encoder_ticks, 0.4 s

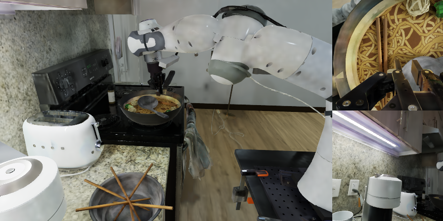R joints -7 69 -68 -60 52 96 -35, 545 -509 142, -15 -4 -99, 45 89 -10, 22. Camera 462 489 491, 4 -91 -41, -100 -5 0
1965,2835,1269,1366,2637,3139,1653,22

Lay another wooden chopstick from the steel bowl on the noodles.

2119,2791,1230,1206,2643,3176,1710,22
